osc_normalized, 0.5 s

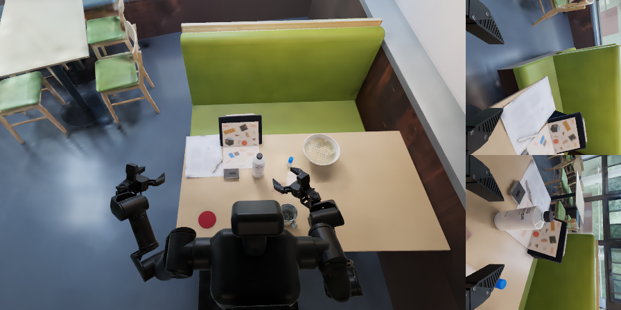R 446 -172 142, 76 50 -41, 54 -84 -1, 108. L 481 464 139, 76 -29 -59, -36 -93 0, 108. Camera -171 49 1343, 52 1 -85, -2 -100 -2

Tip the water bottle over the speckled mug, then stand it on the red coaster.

[0.082, 0.185, -0.023, 0.035, -0.063, 0.122, -1.00, 0.000, 0.000, 0.000, 0.000, 0.000, 0.000, -1.00]
